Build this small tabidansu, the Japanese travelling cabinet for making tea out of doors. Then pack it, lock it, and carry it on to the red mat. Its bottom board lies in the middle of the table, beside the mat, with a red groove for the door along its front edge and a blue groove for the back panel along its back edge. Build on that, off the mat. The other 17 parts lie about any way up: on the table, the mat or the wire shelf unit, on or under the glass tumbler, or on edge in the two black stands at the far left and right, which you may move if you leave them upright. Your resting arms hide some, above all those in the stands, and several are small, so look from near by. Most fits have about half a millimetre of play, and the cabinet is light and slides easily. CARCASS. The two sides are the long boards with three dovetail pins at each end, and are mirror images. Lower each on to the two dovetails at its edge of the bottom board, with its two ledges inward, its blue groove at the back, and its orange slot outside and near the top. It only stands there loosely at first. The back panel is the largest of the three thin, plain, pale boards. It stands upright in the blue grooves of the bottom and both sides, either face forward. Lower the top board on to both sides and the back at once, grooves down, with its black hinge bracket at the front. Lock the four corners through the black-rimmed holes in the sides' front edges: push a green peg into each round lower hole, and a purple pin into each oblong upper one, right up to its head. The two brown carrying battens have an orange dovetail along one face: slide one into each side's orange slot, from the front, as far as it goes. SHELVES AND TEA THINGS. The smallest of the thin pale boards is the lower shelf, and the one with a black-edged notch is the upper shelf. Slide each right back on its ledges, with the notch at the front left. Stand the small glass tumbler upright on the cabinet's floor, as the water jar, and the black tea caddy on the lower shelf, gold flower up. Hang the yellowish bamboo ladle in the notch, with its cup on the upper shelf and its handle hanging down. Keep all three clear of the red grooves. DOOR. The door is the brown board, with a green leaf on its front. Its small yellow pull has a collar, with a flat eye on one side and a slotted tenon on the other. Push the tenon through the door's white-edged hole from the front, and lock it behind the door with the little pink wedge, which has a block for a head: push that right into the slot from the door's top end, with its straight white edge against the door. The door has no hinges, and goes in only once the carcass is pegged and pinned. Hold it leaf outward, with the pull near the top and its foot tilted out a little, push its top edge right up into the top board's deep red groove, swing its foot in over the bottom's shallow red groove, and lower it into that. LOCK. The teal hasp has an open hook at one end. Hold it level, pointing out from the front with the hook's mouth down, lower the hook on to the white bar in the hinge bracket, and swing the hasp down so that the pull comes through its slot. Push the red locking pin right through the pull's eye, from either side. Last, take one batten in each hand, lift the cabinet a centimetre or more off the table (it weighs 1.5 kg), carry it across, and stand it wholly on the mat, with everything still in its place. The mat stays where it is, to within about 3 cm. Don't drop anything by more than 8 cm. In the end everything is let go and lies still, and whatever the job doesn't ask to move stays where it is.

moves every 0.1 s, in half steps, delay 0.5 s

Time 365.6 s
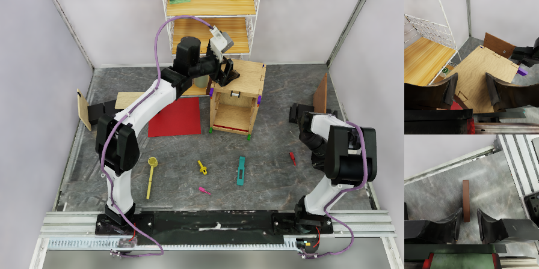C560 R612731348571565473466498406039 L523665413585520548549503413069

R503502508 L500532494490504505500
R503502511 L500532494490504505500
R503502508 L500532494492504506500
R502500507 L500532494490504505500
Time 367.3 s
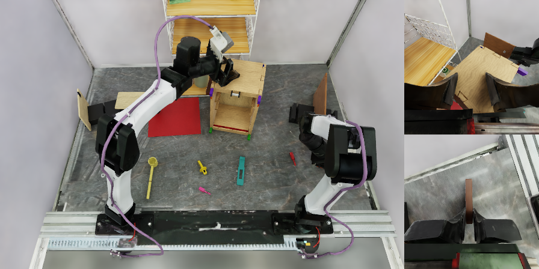C560 R613732349571566475467499406017 L523665413585520548549503413069

L500532494492504506500
L500532494492504506500
L500532494492504506500
L500532494490504505500
L500532494490504505500
L500532494492504506500
L500532494492504506500
L500532494490504505500
L500532494490504505500
L500532494490504505500
L500532494492504506500
R500494500 L500532494492504506500
R500488500 L500532494490504505500
R496472502503500503490 L500532494490504505500
R490458502504498504490 L500532494492504506500
R478440507513492509490 L500532494492504506500
R467430513520488513490 L500532494490504505500
R447434517529482521490 L500532494490504505500
R432448519532476527490 L500532494492504506500
R420464522534472531490 L500532494492504506500
R415476520534470531490 L500532494490504505500
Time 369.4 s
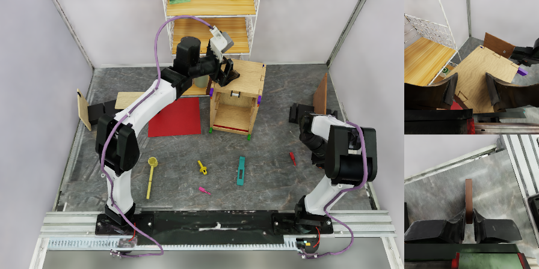C560 R613730349571566476467500405017 L523665413585520548549503413069

R413486524536468532490 L500532494490504505500
R411486533538466532490 L500532494490504505500
R410482540541466532490 L500532494492504506500
R407478546541464532490 L500532494490504505500
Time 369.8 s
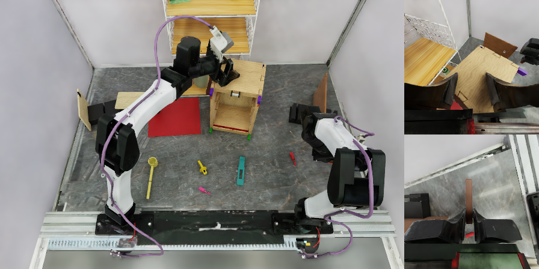C560 R607719352568573495476516404017 L523665413585520548549503413069

R406476550543464530490 L500532494490504505500
R406474550544464532490 L500532494490504505500
R405470549544464532490 L500532494490504505500
R405464549546462533490 L500532494492504506500
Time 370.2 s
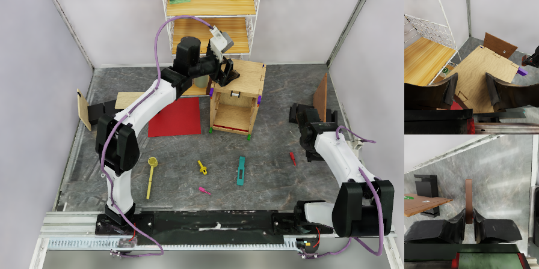C560 R597715353559579517488530406017 L523665413585520548549503413069

R403458547546462533490 L500532494490504505500
R402456546547460535490 L500532494490504505500
R399452543547460535490 L500532494490504505500
R397448539547458535490 L500532494492504506500
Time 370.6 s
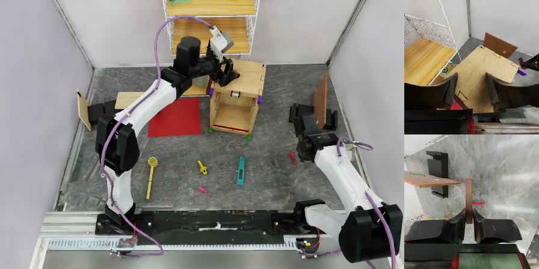C560 R586712358547579541498547412017 L523665413585520548549503413069

R397442536547458535490 L500532494490504505500
R398438532550456534490 L500532494490504505500
R402434527550456534490 L500532494490504505500
R405430522551454533490 L500532494492504506500
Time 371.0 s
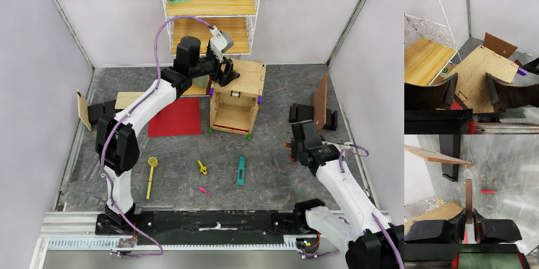C560 R576708361530573561504563422017 L523665413585520548549503413069

R406424514551454533490 L500532494492504506500
R406422509554452533490 L500532494490504505500
R409420502555450531490 L500532494490504505500
R412420496555450528490 L500532494492504506500
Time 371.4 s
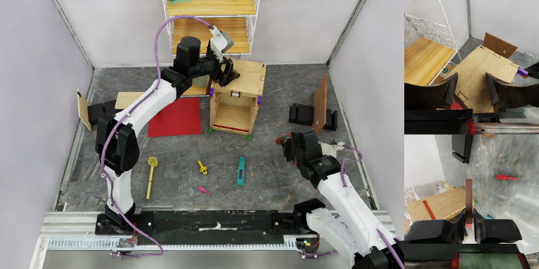C560 R566704364512563576506576436017 L523665413585520548549503413069

R417416487558448526490 L500532494492504506500
R421412483561448523490 L500532494490504505500
R427414477562448521490 L500532494490504505500
R431414472562450518490 L500532494490504505500
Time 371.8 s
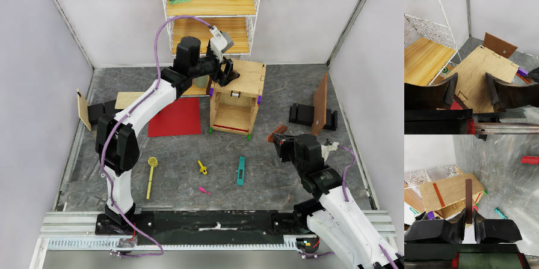C560 R558699364493548588505588453017 L523665413585520548549503413069

R438414479559456516490 L500532494492504506500
R445414486556460513490 L500532494492504506500
R457420499547468510490 L500532494490504505500
R465428506540472509490 L500532494490504505500
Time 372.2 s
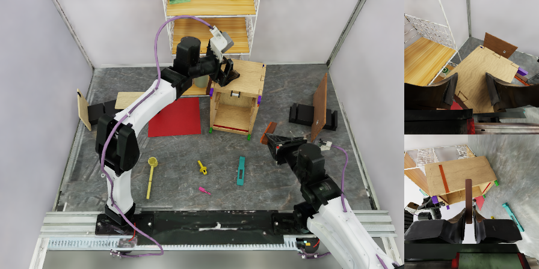C560 R550695362474530592504595470017 L523665413585520548549503413069

R471436506533476508490 L500532494490504505500
R473438503531478507490 L500532494492504506500
R476438500530480506490 L500532494492504506500
R477442501529482504490 L500532494490504505500
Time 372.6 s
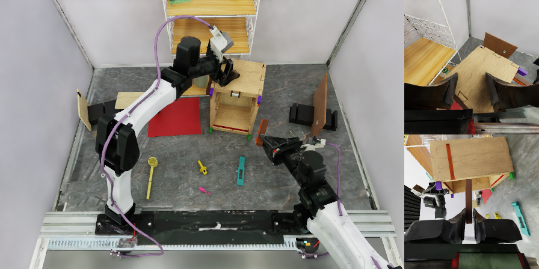C560 R546692362462514591502599486017 L523665413585520548549503413069

R480446498526484504490 L500532494490504505500
R480446498526484504490 L500532494492504506500
R480444492526484504490 L500532494492504506500
R480444490526484504490 L500532494490504505500
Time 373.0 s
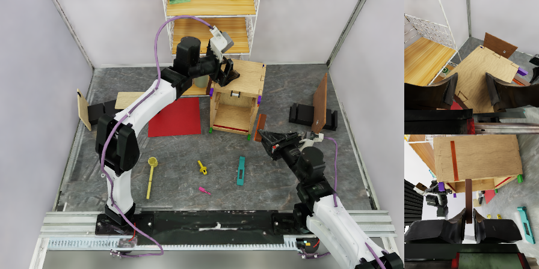C560 R545691365459510590501599489017 L523665413585520548549503413069

R480446487524484503490 L500532494490504505500
R481448488523486505490 L500532494490504505500
R481448488523486505490 L500532494490504505500
R484452488521488503490 L500532494492504506500
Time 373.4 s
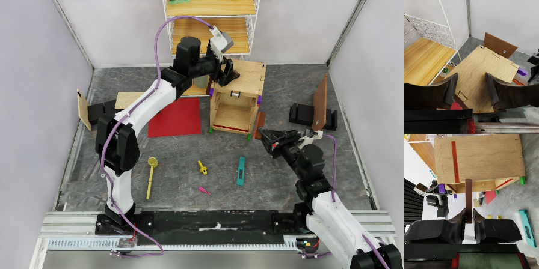C560 R545691367458510590501599490017 L523665413585520548549503413069

R487460491519490503490 L500532494492504506500
R491470495513494501490 L500532494490504505500
R496480499507496501490 L500532494490504505500
R500488500 L500532494492504506500
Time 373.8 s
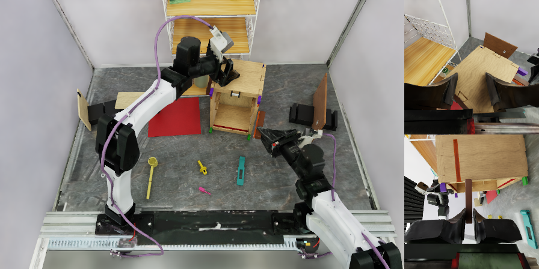C560 R544689366456507589501600493017 L523665413585520548549503413069

R501492501 L500532494492504506500
R503494503 L500532494492504506500
R503496503 L500532494490504505500
R503496503 L500532494490504505500
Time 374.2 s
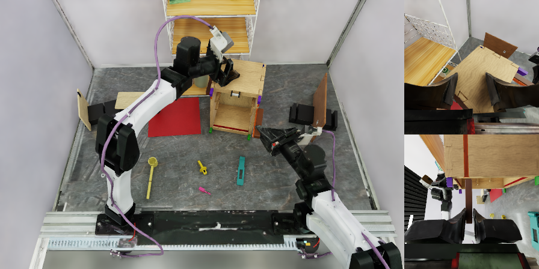C560 R542685365452501588500600499017 L523665413585520548549503413069

R501496501 L500532494490504505500
L500532494492504506500
L500532494492504506500
R499506501 L500532494490504505500
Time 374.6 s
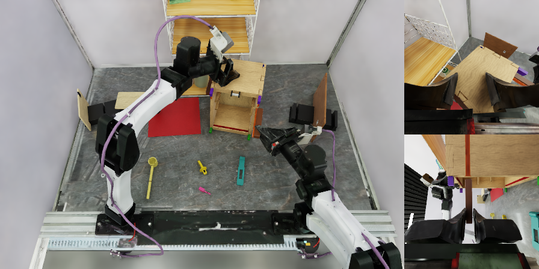C560 R542685365451500587500600500017 L523665413585520548549503413069

R499506501 L500532494490504505500
R499506499 L500532494492504506500
R499502499 L500532494492504506500
R501502501 L500532494490504505500
R504506504 L500532494490504505500
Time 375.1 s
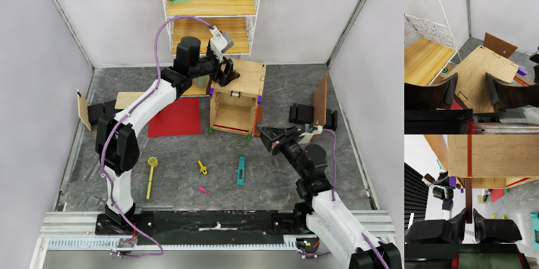C560 R542684365451500587500600500017 L523665413585520548549503413069

R507504504497502500490 L500532494492504506500
R509500505 L500532494492504506500
R507500504 L500532494490504505500
R504500504 L500532494490504505500
L500532494490504505500
L500532494492504506500
L500532494492504506500
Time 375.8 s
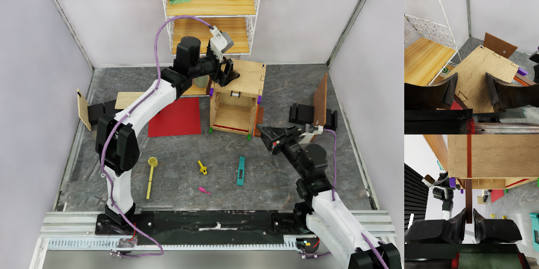C560 R543684366452500588500600500017 L523665413585520548549503413069

L500532494490504505500
L500532494490504505500
L500532494490504505500
L500532494492504506500
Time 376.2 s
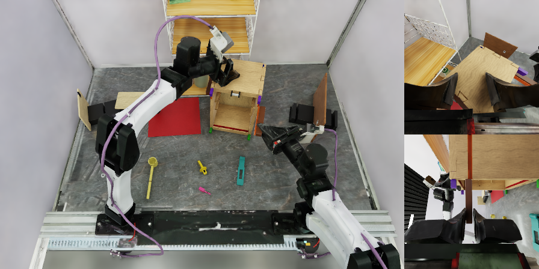C560 R543684366453500588500600500017 L523665413585520548549503413069

L500532494492504506500
L500532494490504505500
L500532494490504505500
L500532494492504506500
L500532494492504506500
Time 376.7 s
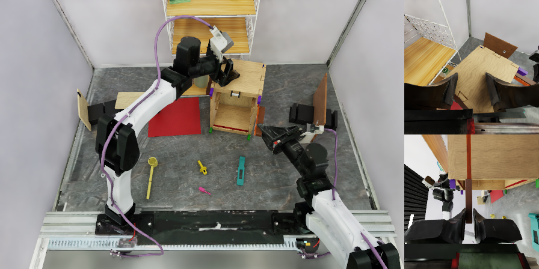C560 R543684366453500588500600500017 L523665413585520548549503413069

L500532494490504505500
L500532494490504505500
L500532494492504506500
L500532494492504506500
R500500500 L500532494492504506500
R501500501 L500532494490504505500
R500500503 L500532494490504505500
L500532494492504506500
R500498503 L500532494492504506500
R500496503 L500532494490504505500
R500494503 L500532494490504505500
R500494503 L500532494492504506500
R499494501 L500532494492504506500
R501494501 L500532494492504506500
R501494501 L500532494490504505500
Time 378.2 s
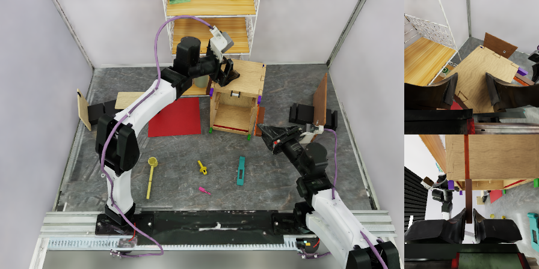C560 R544685367453502588500600498017 L523665413585520548549503413069

R500494503 L500532494490504505500
R500496503 L500532494492504506500
L500532494492504506500
L500532494492504506500
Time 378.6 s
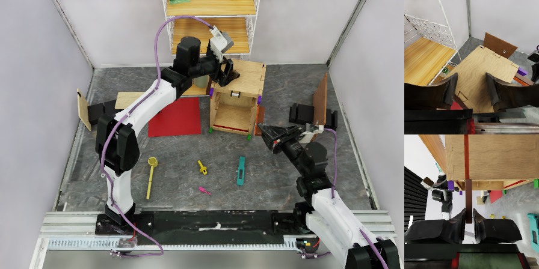C560 R544685367453501588500600499017 L523665413585520548549503413069

R501500501 L500532494490504505500
L500532494490504505500
R500502503 L500532494492504506500
R500502503 L500532494492504506500
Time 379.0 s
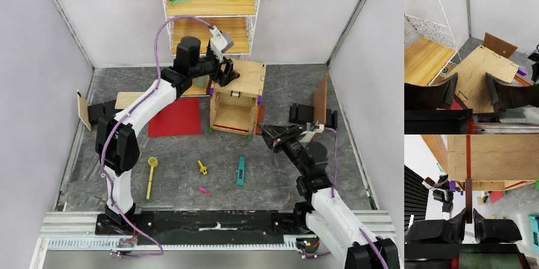C560 R544684367453500588500600500017 L523665413585520548549503413069

L500532494492504506500
L500532494490504505500
R501498501 L500532494490504505500
R500498503 L500532494492504506500
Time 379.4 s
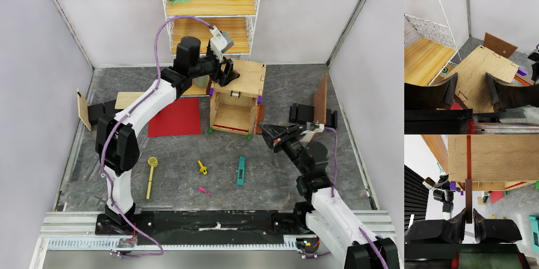C560 R544684368453500588500600500017 L523665413585520548549503413069

R502500504 L500532494492504506500
L500532494492504506500
L500532494490504505500
R501500501 L500532494490504505500
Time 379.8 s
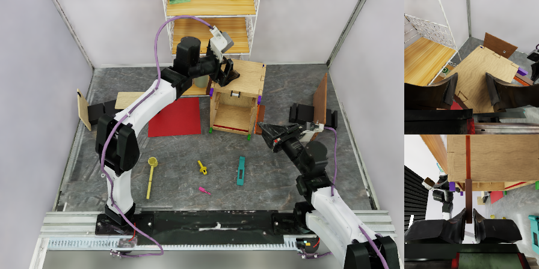C560 R544684368452500588500600499017 L523665413585520548549503413069

L500532494492502506500
R500500503 L500532494492504506500
L500532494490504505500
R502500504 L500532494492504506500
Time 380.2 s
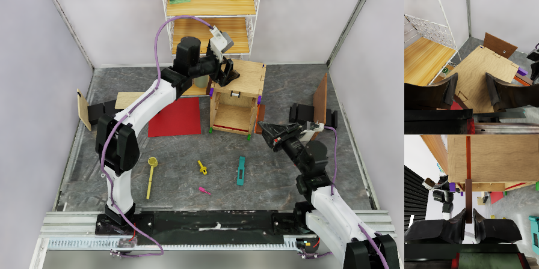C560 R544684368453500588500600499017 L523665413585520548549503413069

L500532494492504506500
L500532494492504506500
R501500501 L500532494490504505500
R500500503 L500532494490504505500
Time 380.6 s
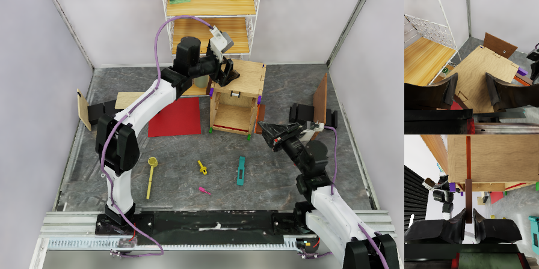C560 R544684369452500588500600499017 L523665413585520548549503413069

R502500504 L500532494492504506500
R502498504 L500532494492504506500
L500532494492504506500
L500532494490504505500
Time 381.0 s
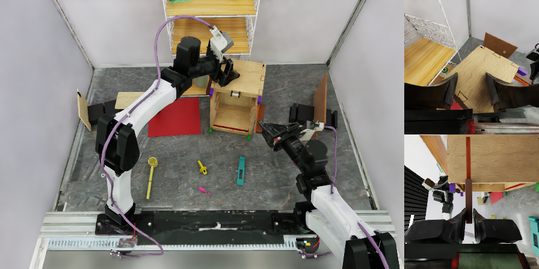C560 R544684369452500588500600499017 L523665413585520548549503413069

L500532494490504505500
L500532494492504506500
L500532494492504506500
L500532494490504505500
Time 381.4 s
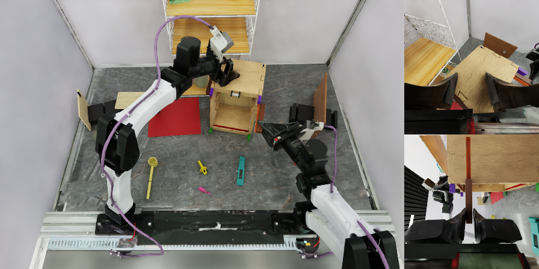C560 R544684369452501588500600499017 L523665413585520548549503413069

L500532494490504505500
L500532494492504506500
L500532494492502506500
L500532494492504506500
L500532494492504506500
L500532494492504506500
L500532494490504505500
L500532494492504506500
L500532494492504506500
R502502504 L500532494492504506500
R503502506 L500532494490502505500
R503500511 L500532494492504506500
R505498515 L500532494492504506500
R506498517 L500532494492504506500
R505498518 L500532494492504506500
R505500518 L500532494492504506500
R505506518 L500532494492504506500
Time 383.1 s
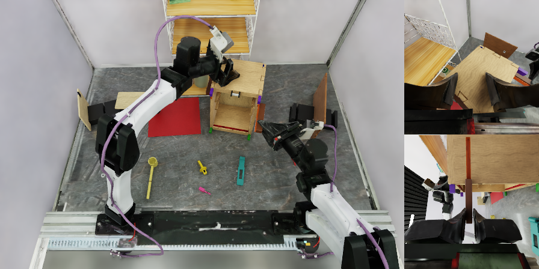C560 R544684370452501588500600499017 L523665413585520548549503413069

R505506513 L500532494492504506500
R503506511 L500532494492504506500
R505506513 L500532494492504506500
R503506511 L500532494492504506500
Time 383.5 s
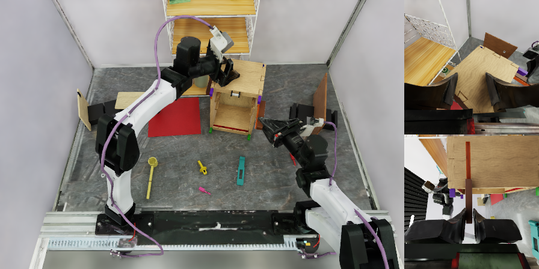C560 R545684373452501588500600499017 L523665413585520548549503413069

R505506510 L500532494492504506500
R503506508499502499490 L500532494492504506500
R503506506 L500532494492504506500
R503506506 L500532494492504506500
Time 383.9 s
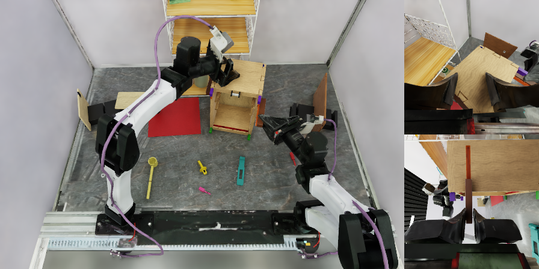C560 R545684375452501588499600499017 L523665413585520548549503413069

R503506503 L500532494492504506500
R503504503 L500532494492504506500
R501506501 L500532494492504506500
R501506501 L500532494492504506500
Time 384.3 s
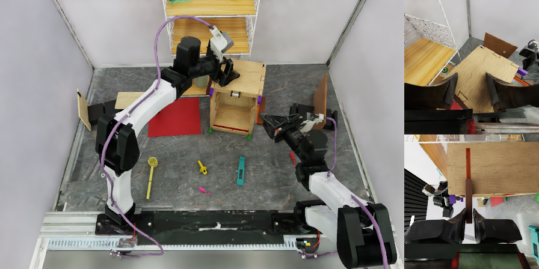C560 R546684377452501588499600499017 L523665413585520548549503413069

R501506501 L500532494492504506500
R501506501 L500532494492504506500
R501506501 L500532494492504506500
R501506501 L500532494492504506500
R503506500 L500532494492504506500
R503504500 L500532494492504506500
R503504500 L500532494492504506500
R503504506 L500532494492504506500
R505504510 L500532494492504506500
R507504522 L500532494492504506500
R510504531 L500532494492504506500
R510504536 L500532494492504506500
R512504535 L500532494492504506500
R510504533 L500532494492502506500
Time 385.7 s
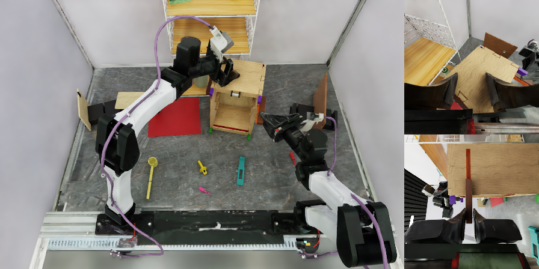C560 R546684377452501588500600499017 L523665413585520548549503413069

R510504533 L498532496492502506500
R510504533 L498532496492502506500
R509504532 L498532496492502506500
R509504532 L498532496492502506500
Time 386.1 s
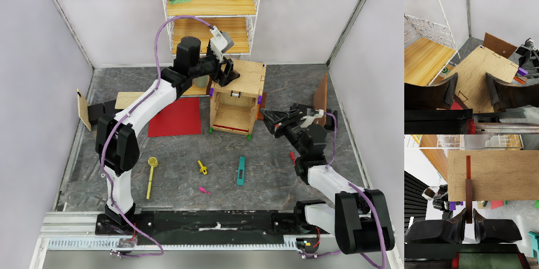C560 R547684383453501588500600499017 L523665413585520548549503413069

R507504534 L498532496492502506500
R509504535 L498532496492502506500
R509502532 L498532496492502506500
R505502524 L498532496492502506500
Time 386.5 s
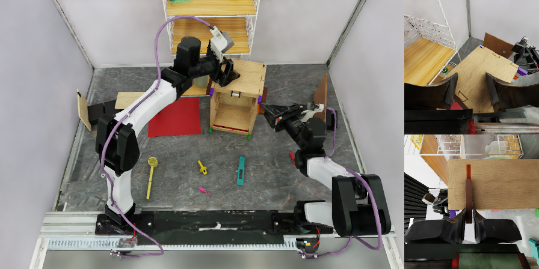C560 R548684389453501588500600499017 L523665413585520548549503413069

R505504518 L497532497492502506500
R505504515 L497532497492502506500
R504504517 L498532496492502506500
R504504517 L497532497492502506500
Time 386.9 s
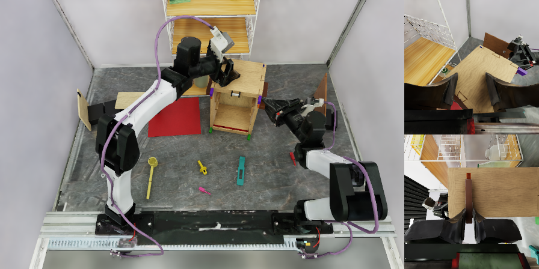C560 R550684394453501588500600499017 L523665413585520548549503413069

R504502514 L497532497492502506500
R504504514 L497532497492502506500
R502504510 L497532497492502506500
R502502507 L497532497492502506500
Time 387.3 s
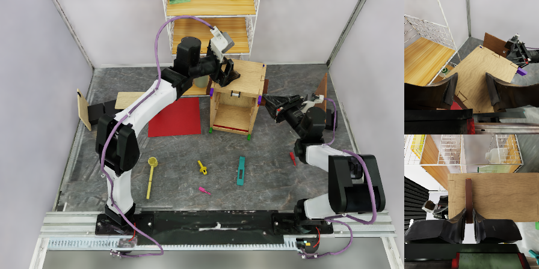C560 R550684397453501588500600499017 L523665413585520548549503413069

R502502507 L498532496492504506500
R502502507 L498532496492504506500
R502502507 L498532496492504506500
R502502507 L498532496490504505500
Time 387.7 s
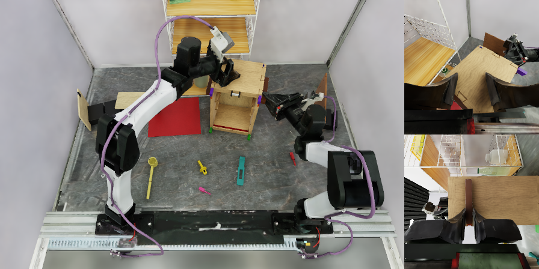C560 R551685399453501588500600499017 L523665413585520548549503413069

R502502507 L498532496490504505500
R503502506 L498532496492504506500
R502502504 L498532496492504506500
R503502503 L498532496492504506500
R503502503 L498532496492504506500
R503502503 L498532496490504505500
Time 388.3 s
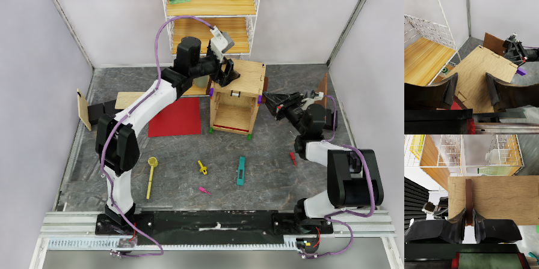C560 R550685399452501588500600499017 L523665413585520548549503413069

R503502503 L498532496492504506500
R503502503 L498532496492504506500
R503502503 L498532496492504506500
R503502503 L498532496490504505500
R503502503 L498532496492504506500
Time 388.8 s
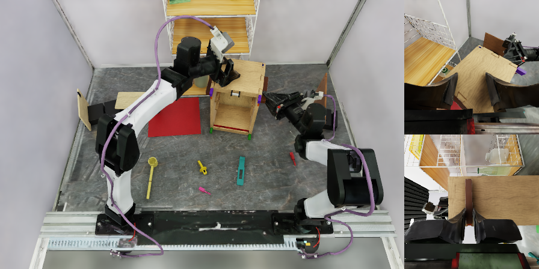C560 R550684399452501587500600499017 L523665413585520548549503413069

R503502503500502500520 L498532496492504506500
R503502503500502500520 L498532496492504506500
R503502503500502500518 L498532496492504506500
R498500493 L497532497492502506500
R494498489 L497532497492502506500
R494498489 L497532497492502506500
R494498489 L497532497492502506500
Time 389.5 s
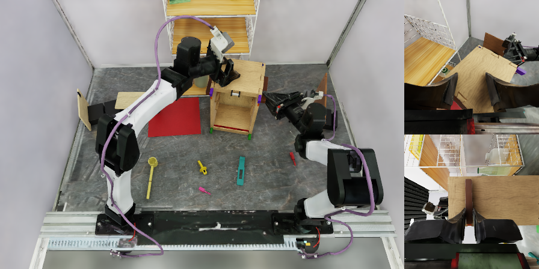C560 R551685401453502588500600498034 L523665412585520548548503413069

R494498486 L497532497492502506500
R496498483 L497532497492502506500
R502498477 L497532497492502506500
R506498470 L497532497492502506500
R511498461 L497532497492502506500
R512500460 L497532497492502506500
R507502466 L497532497492502506500
R504504469 L497532497492502506500
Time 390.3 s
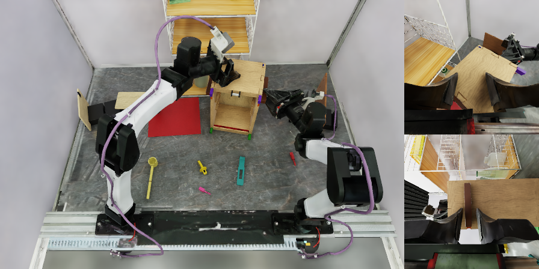C560 R552685401454502589500600498036 L523665412585520548548503413069

R501508472497494500500 L497532497492502506500
R503510470497496500500 L497532497492502506500
R503512473496496499500 L497532497492502506500
R499514477494496500500 L497532497492502506500
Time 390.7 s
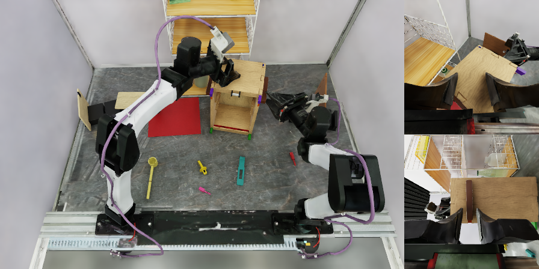C560 R555684396455500589500600500036 L523665412585520548548503413069

R500514479494496500500 L497532497492502506500
R502516477494496500500 L497532497492502506500
R500518479494496500500 L497532497492502506500
R498516482494496500500 L497532497492502506500
